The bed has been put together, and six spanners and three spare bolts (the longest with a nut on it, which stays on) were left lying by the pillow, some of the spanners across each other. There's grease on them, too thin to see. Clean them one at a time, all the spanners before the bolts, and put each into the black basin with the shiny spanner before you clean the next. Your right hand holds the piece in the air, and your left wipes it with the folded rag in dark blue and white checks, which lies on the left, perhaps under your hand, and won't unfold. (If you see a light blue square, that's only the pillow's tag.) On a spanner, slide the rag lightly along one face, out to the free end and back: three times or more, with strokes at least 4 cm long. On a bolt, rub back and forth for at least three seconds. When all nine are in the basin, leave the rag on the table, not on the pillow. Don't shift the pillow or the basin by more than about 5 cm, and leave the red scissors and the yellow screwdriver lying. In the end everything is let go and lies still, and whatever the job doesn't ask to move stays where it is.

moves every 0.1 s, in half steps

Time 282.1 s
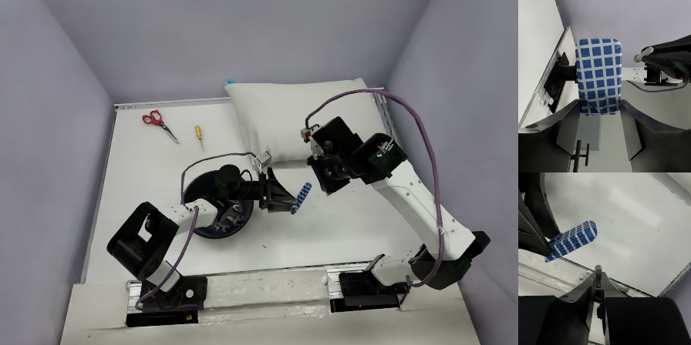C562 R540675335480591536584497554008 L523693330600507502507400497051

R475488520509498511493
R470484522512496514493
R474488517509498513493 L518494495499502502490
R480490511505498510493 L534492491499506502490
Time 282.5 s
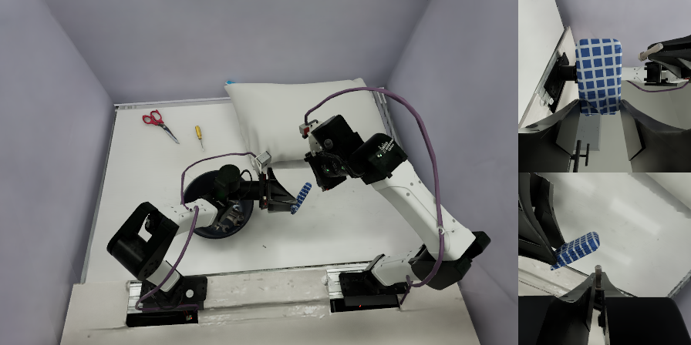C562 R537674338477589540584498555008 L523693330600507502507400497051

R488494505502498507493 L545488489500508500490
R491498502 L542486494
R492498500 L538484499
R494498498 L530484503498502501490
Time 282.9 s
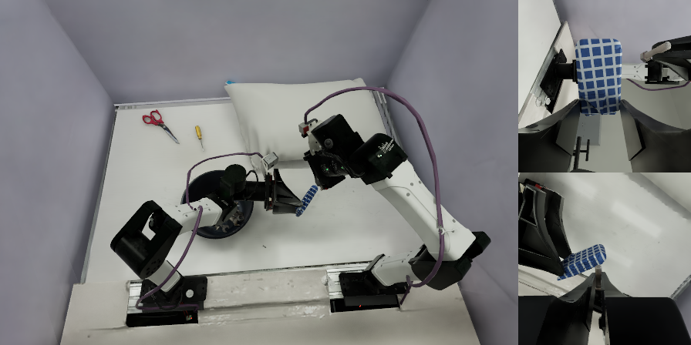C562 R536674338475588540584499555008 L526693328600507498507400496051

R496498499 L530480503
L531480501498504501490
L529484500
L529486500
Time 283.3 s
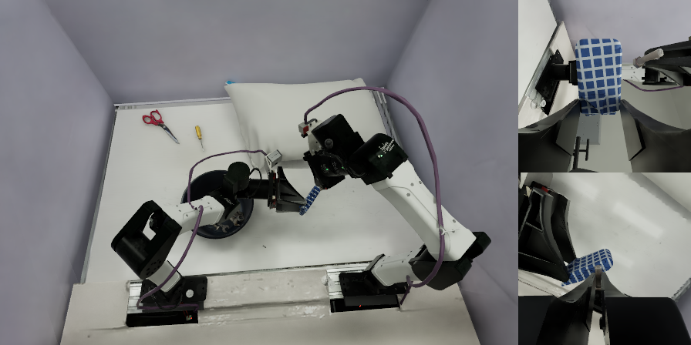C562 R536673338474588540583500555008 L529689328600506497506400496051

L529486500498502501490
L525490499
L520494502
L518496503
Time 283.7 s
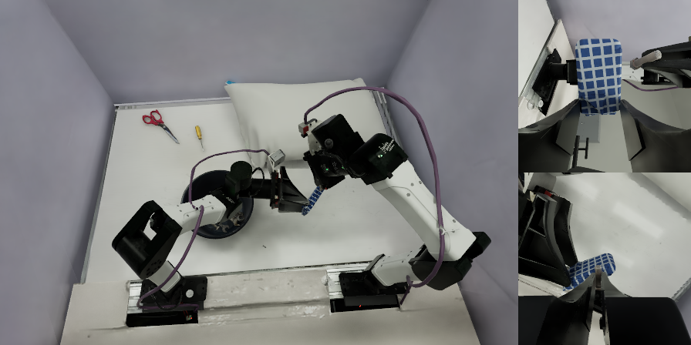C562 R536673338474588540583500555008 L530689327600506496506400496051

L518496503
L518496503
L518496503
L514496502
L508498502
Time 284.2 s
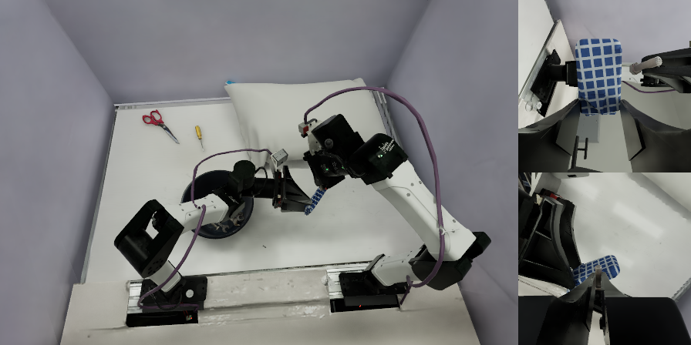C562 R536673338474588540583500555008 L532688328600507496506400497051

hold
hold
hold
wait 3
L501482498502510501490
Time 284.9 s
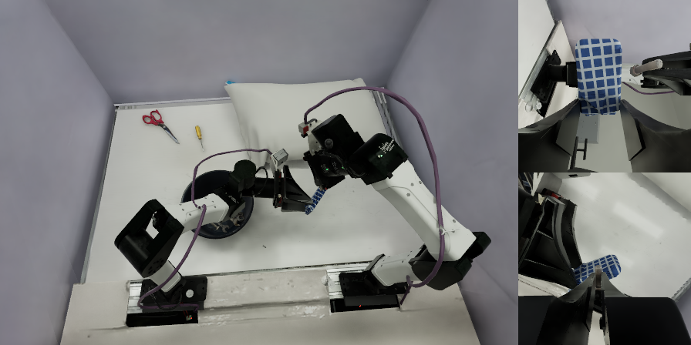C562 R536673338474588540583500555008 L532688328600507496507400497051

L501466498502518501490
L511452512502518501490
L520450518500516500490
L525460528503510497490
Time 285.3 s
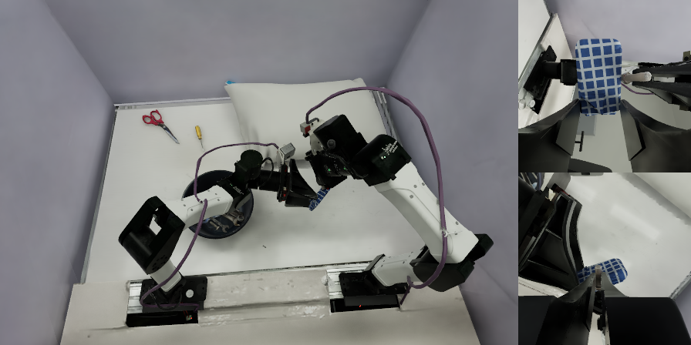C562 R537672339475587543583497555008 L536684330599510489510400501051

R494506500 L529466536508506494490
R490510499493500502493 L506468514511502493490
R489510497493500502493 L486466492511500491490
R491508495494500500493 L465466471511500491490
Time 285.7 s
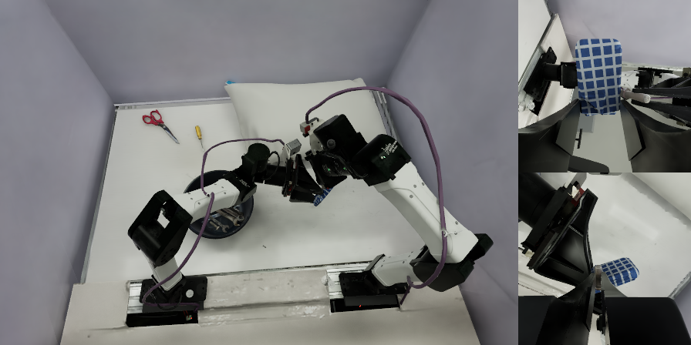C562 R537673339475587543583497556008 L539684333599511488511401502051

R493506496 L452466458512500489490
L445464452514500489490
R508498502 L444464450514500489490
R514496502504502495493 L445470452511500491490
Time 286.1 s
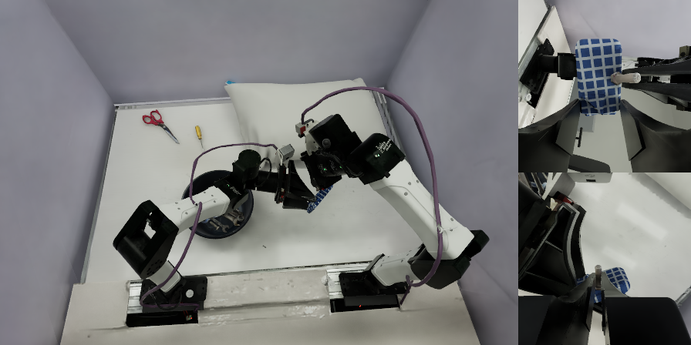C562 R533674338471587539582503557008 L533682326599510488510400501051

R516496501504502495493 L447480455511500493490
R519498499504502493493 L472488481508500494490
R517498499502502492493 L496494507508500494490
R515498498502502494493 L515498527507500496490
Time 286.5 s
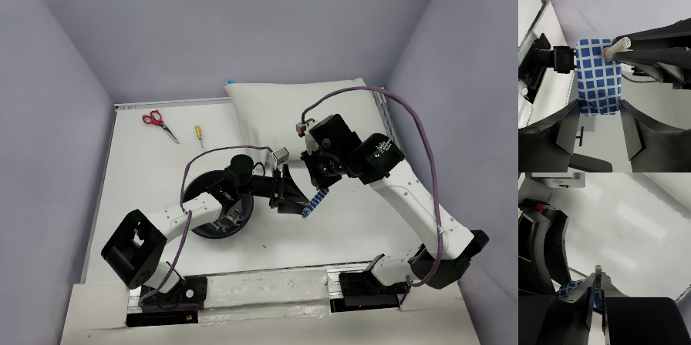C562 R534674338472587540583501556008 L530680323599508487508400499051

R515498498 L526498539506500495490
R507496496 L532498547505498497490
R502496494 L535496550506496495490
R498496493 L534494552506496495490
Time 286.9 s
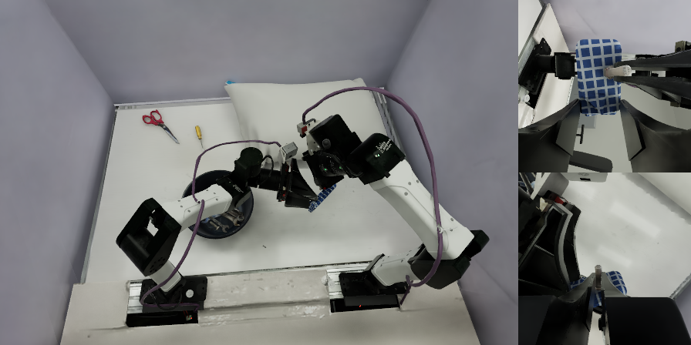C562 R536674339476588541583498555008 L535681328598508484508400499051

R498496493 L534492554506494495490
R495494494 L508492530506494495490
R495496496 L484490504505492497490
R493496496 L465492485505492497490
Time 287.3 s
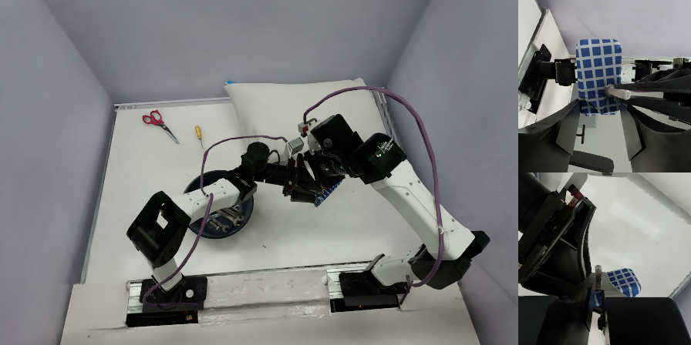C562 R536674339475588540583498555008 L538681330598508484507400498051

R493498496 L452494473504492499490
L446494465505492497490
R503500503 L445492462505494497490
R505502504 L445494462505494497490
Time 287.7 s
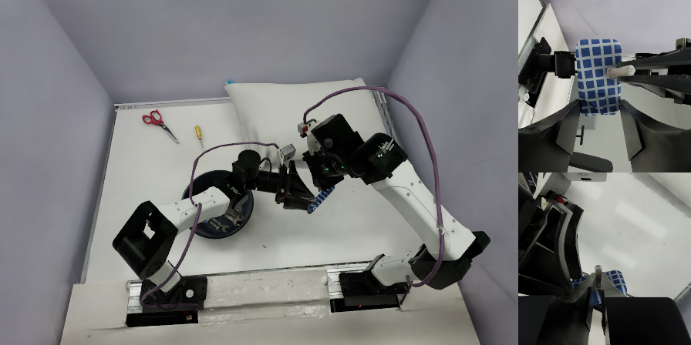C562 R535673337472588538583502556008 L533680325599508486508400499051

R507502506504500495493 L446494465505496497490
R505502506 L470496489505496497490
R502502507 L493498515505496497490
R500502506 L514502536504496499490
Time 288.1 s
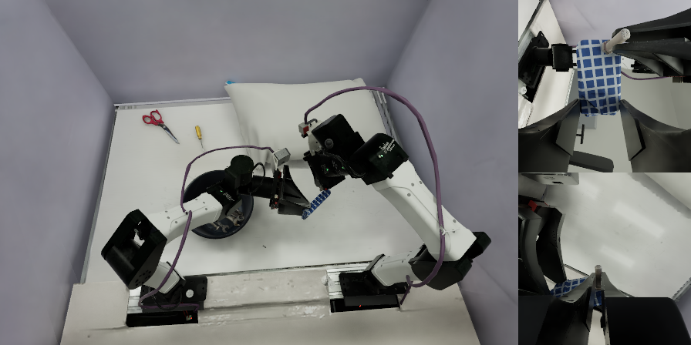C562 R536673338474588540583500555008 L530679322599507486507400498051

R499502504 L527502550504496499490
R496502501 L532502553504496499490
R492502500 L531500555505494497490
R492502500 L530500553505494497490
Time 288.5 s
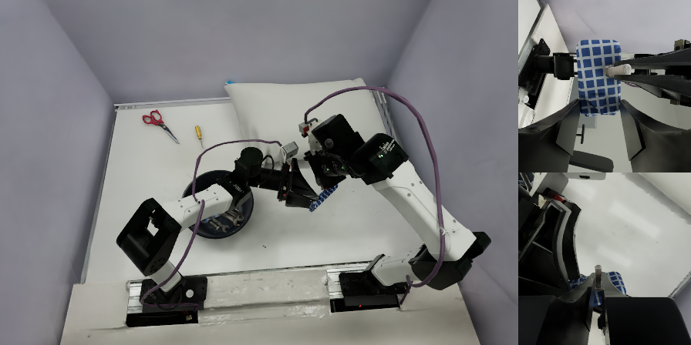C562 R537673338475588541583498555008 L535680327598508484507400498051

R492502498 L532498553505494497490
R492502498 L508496530505494497490
R494504498 L484496506502492499490
R494504498 L463496483502492499490
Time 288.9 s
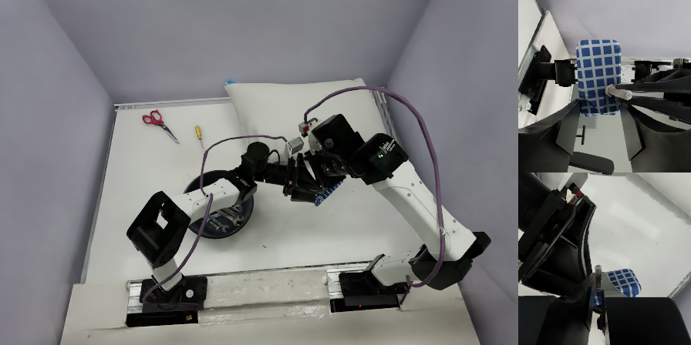C562 R536673338475588541583498556008 L538681331598508484507400498051

R494502498 L452496471502492499490
L446492463505494497490
R501502502 L445490462505496497490
R503502503 L445492462505496497490
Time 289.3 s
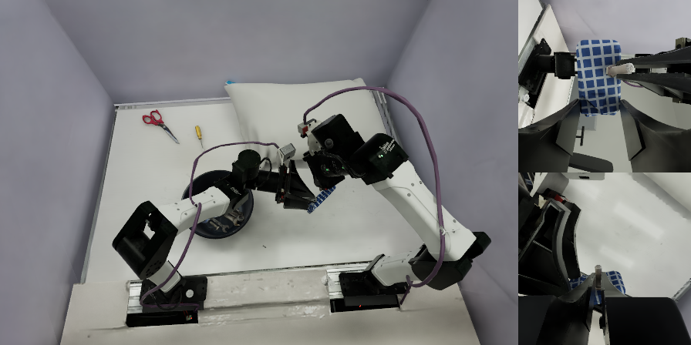C562 R535673338472588539582501557008 L533680325599508486508400498051

R503502505 L446496463505496497490
R503502505 L471500487
R503502505 L494502513
R503502505 L514506536
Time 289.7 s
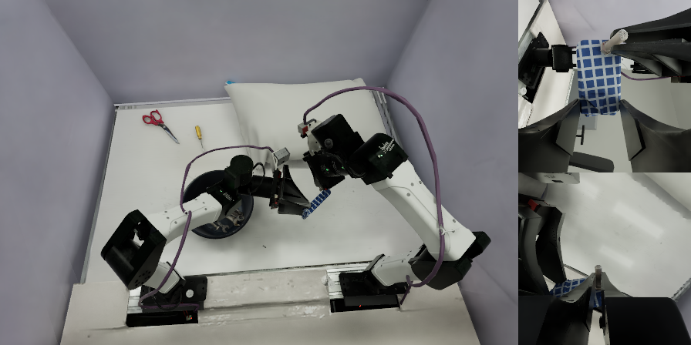C562 R536673338473588539583500556008 L530679322599507486507400498051

L527506548
L532500553
L531496551505496497490
L529494549505496497490
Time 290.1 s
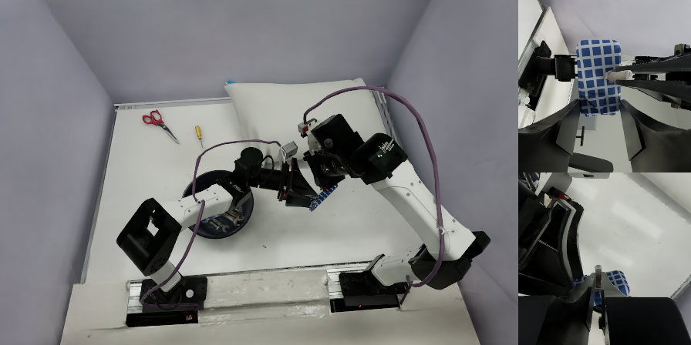C562 R536673338474588540583499556008 L536680328599508486508400498051

L529494549505496497490
L507496525
R499502498 L483498501
R493502494 L464498481
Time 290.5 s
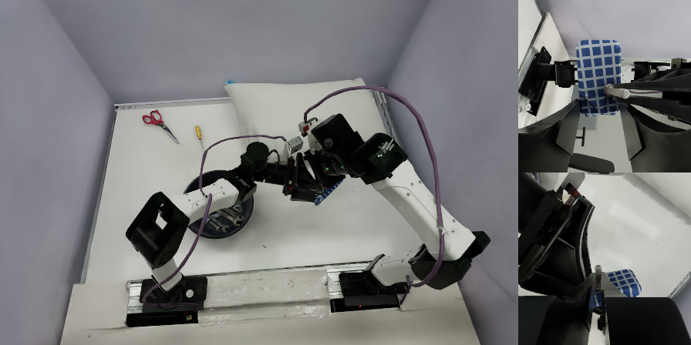C562 R537673339476587542584497555008 L539680331599507485507400497051

R493502494 L453500469
R497502495 L445494460
L446490459505498497490
L447494461505498497490
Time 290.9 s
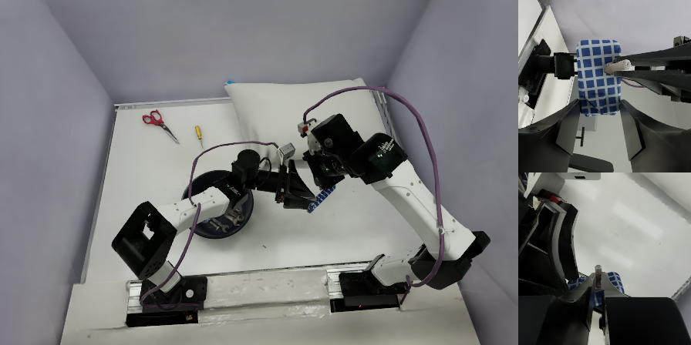C562 R536673338473588540583500556008 L533680325599508487507400498051

L447498461
L471504487
L493504510
L514506531
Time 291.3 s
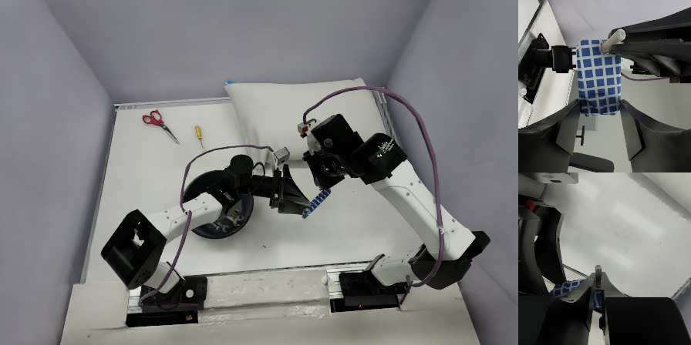C562 R536674338474588540583500556008 L530679322599507487507400498051

L526506545
L531502551
L531498551
L521512540505496497490
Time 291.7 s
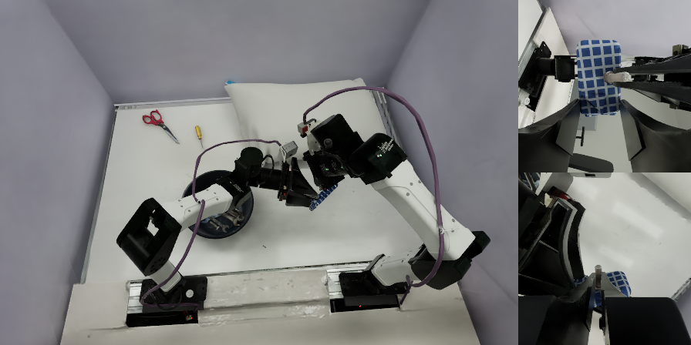C562 R536674338474588540583500556008 L536680329599508486508400498051

L512526531505496497490
L502534520
L498530514
L493526508505498497490
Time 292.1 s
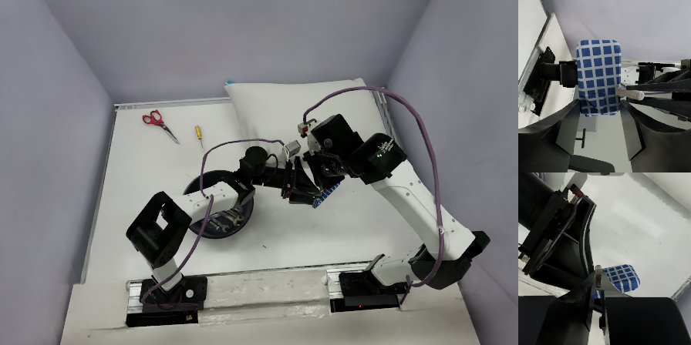C562 R536674338474588540583499556008 L538684331599508487507400498051

L488524505
L485530502
L484536499
L484538499
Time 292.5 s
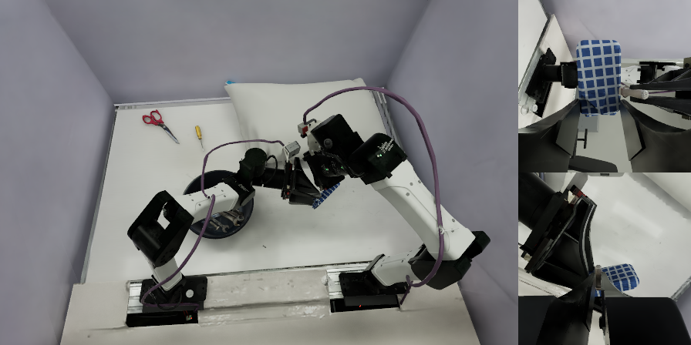C562 R536674338474588540583499556008 L538685331599507487506400497051

L484538499
L485532500
L485526502
L487520502
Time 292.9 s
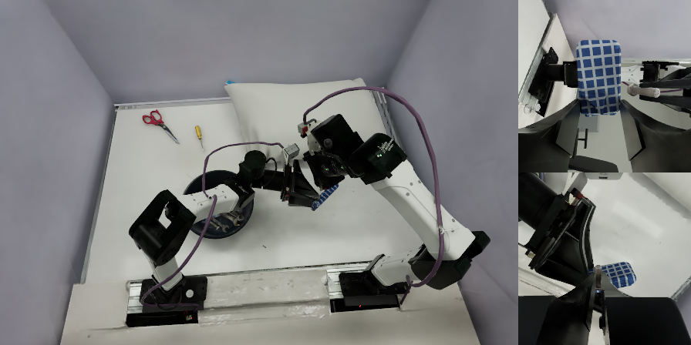C562 R536674338474588540583499556008 L538687331599507487506400497051

L487520502
L487520502
L485520502
L487518502
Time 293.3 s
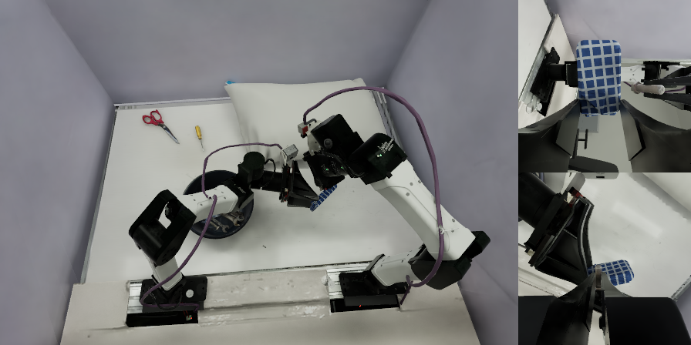C562 R536674338474588540583499556008 L537689331599507488507400497051

L491510502
hold
hold
hold
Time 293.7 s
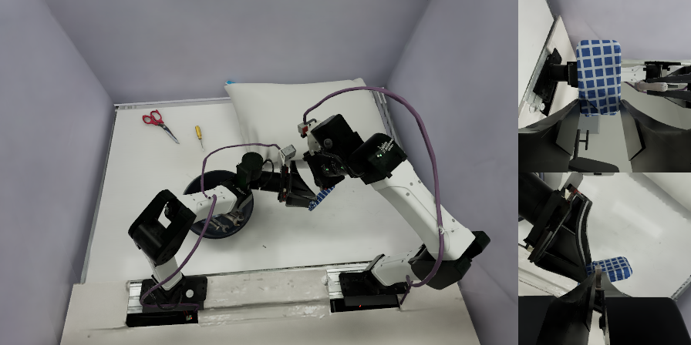C562 R536674338474588540583499556008 L536690331599507489507400496051

hold
hold
L496478493500500500490
L491454487498498499490
L480438477
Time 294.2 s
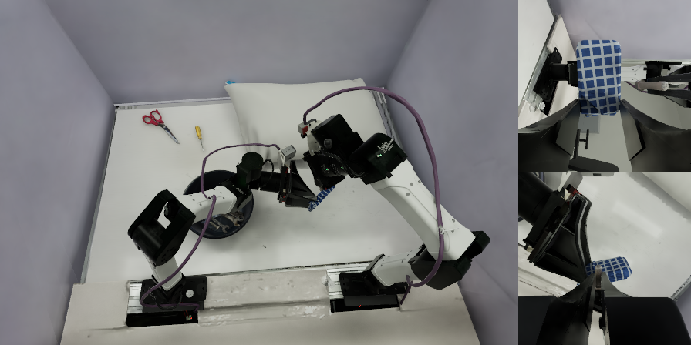C562 R536674338474588540583499556008 L535689331599507488507400497051

L471420466
L463434457
L459456454
R504504501 L461464455
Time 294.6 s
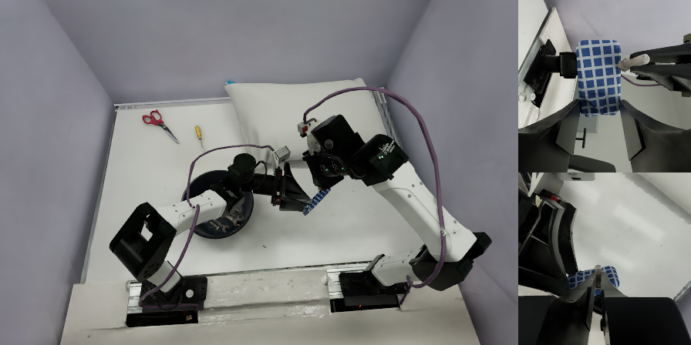C562 R535673338472587541583500556008 L530683325599508489508400497051

R506506500 L464470460
R506506500 L486476483
R506506500 L507480506
R504506501 L527484527
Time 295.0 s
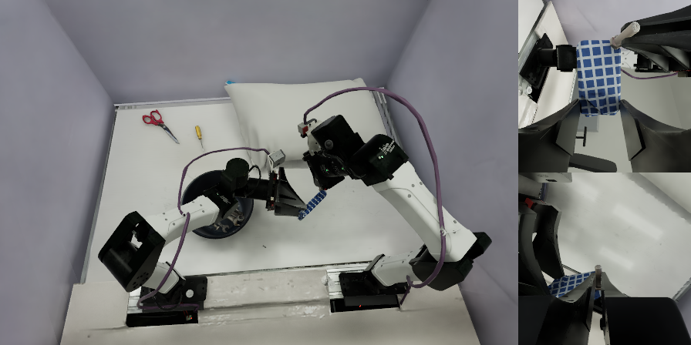C562 R535673338473587541583499556008 L527682322599507488507400497051

R502504501 L538484541
L547482552
R497500497 L549478552501494498490
R495498496 L547474552503494497490
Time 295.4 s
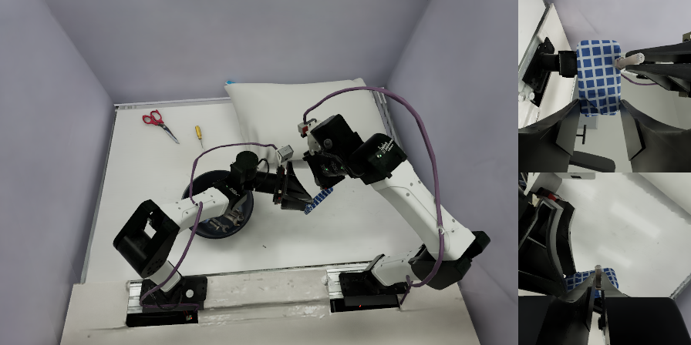C562 R536673339475588541583498555008 L533683327599508485508400497051

R495498496 L544472549503492497490
R497498497 L523472528503492497490
R497498497 L502472507503492497490
R497500497 L483472487501492496490
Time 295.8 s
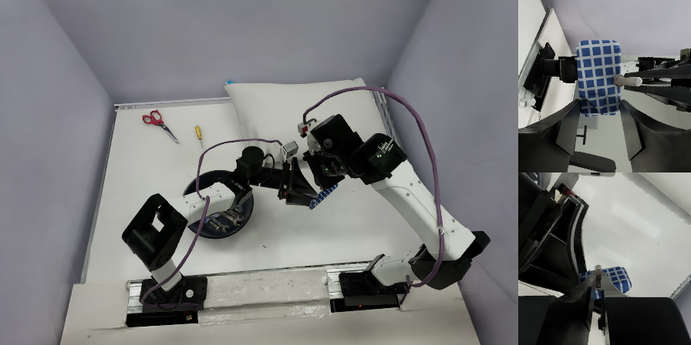C562 R536673338474588540583499556008 L535683329599508485508400497051

L472472475501492498490
L462472466503492497490
L461468463503492497490
R503498503 L462470466503494497490
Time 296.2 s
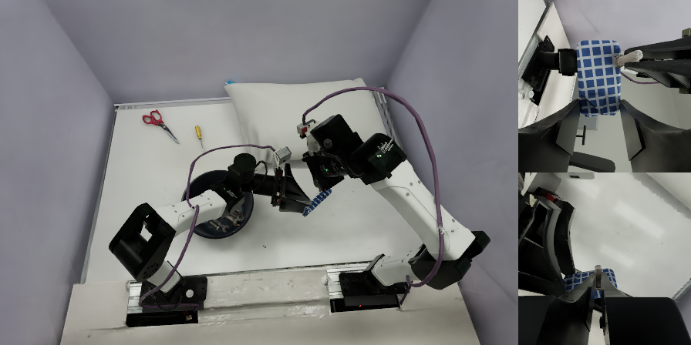C562 R535674337473588539582501557008 L530683324599508487508400497051

R503498505 L466474469503494497490
R503498505 L488480492503494497490
R503496505 L508486515501494498490
R500496506 L527490535500494500490
